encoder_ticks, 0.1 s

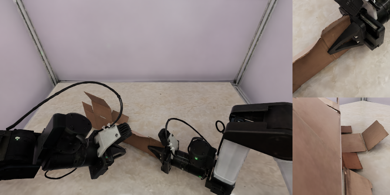R joints 57 127 31 88 -3 2, 237 -14 62, 49 86 -13, 87 -50 -5, 1. L joints -67 69 40 -9 -6 4, 159 77 165, 40 -68 -62, -90 -42 -12, 0. Camera -86 4 580, 76 0 -65, 0 -100 0
2698,3490,2399,3053,2010,2071,1,1290,2832,2503,1943,1979,2099,0

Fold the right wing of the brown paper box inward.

2698,3490,2399,3053,2010,2071,0,1180,2880,2413,2138,1557,1773,0
